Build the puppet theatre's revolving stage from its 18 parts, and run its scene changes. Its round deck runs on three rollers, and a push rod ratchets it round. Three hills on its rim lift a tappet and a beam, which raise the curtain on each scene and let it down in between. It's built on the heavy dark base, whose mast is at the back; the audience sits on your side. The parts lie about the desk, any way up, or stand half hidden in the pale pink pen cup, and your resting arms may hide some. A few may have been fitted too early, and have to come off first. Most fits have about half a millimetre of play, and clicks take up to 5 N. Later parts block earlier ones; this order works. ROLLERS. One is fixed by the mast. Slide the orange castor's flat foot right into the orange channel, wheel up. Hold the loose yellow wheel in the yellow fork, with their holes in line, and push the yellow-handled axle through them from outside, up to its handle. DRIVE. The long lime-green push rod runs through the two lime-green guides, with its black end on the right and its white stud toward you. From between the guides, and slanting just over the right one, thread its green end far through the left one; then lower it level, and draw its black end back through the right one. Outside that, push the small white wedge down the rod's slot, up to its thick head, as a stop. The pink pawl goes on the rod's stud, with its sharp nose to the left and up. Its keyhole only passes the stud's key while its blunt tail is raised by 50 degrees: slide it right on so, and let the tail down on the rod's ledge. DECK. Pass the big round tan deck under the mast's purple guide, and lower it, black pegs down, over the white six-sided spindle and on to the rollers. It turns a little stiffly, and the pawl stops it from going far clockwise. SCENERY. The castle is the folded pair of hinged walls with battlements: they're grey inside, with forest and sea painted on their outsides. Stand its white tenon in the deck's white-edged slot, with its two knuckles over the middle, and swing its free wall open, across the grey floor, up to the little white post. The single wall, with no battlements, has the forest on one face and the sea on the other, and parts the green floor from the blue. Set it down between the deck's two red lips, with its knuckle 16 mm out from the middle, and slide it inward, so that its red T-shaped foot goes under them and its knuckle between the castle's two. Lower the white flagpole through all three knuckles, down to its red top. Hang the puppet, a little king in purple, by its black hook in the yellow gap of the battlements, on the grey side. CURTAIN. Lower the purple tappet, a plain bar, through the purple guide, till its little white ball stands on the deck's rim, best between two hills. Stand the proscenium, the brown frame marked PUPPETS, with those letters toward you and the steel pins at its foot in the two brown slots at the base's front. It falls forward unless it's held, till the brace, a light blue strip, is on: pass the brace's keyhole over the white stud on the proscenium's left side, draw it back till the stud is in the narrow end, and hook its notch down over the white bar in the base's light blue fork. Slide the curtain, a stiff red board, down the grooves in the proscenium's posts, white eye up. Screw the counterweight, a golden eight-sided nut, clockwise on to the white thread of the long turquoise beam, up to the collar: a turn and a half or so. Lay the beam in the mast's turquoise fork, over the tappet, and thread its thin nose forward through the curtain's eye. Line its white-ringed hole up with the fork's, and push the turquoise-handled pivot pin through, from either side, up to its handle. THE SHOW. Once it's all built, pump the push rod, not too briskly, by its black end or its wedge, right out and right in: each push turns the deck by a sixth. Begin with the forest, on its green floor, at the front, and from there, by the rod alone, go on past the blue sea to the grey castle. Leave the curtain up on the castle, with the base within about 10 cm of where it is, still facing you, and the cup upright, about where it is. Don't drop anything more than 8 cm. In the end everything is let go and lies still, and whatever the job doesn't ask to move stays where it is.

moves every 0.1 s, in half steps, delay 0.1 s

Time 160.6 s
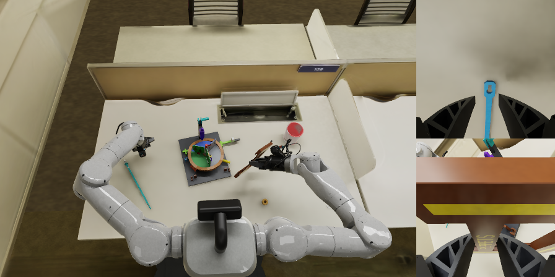C560 R548769371414544527551566554024e634719285 L414806409492597524406501467039e406701326

R434510482479514532490 L496500500
R434510482481514532490
R434512480481514532490 L496498500
R432512480479514532490 L496498500
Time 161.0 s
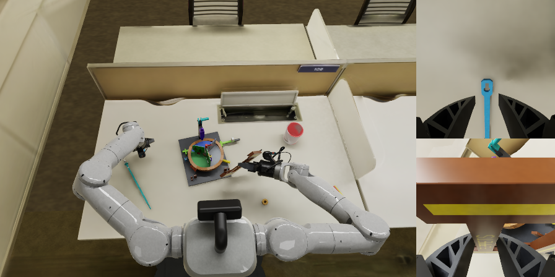C560 R535770369409526534538584539024e633718291 L414806409492597525405500467039e406701326

R432512480479512532490
R430510479479512534490
R432512478479512534490
R429512475479512532490
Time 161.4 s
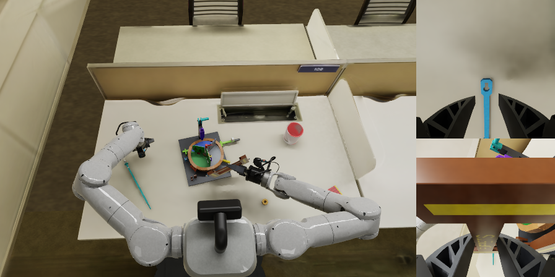C560 R522771367410508542519596523024e630717304 L414806409492597525406500467039e406701326

R427510477479512532490e466536580
R436506478483510530490e464544568
R444504483487508527490
R467502489493502515490
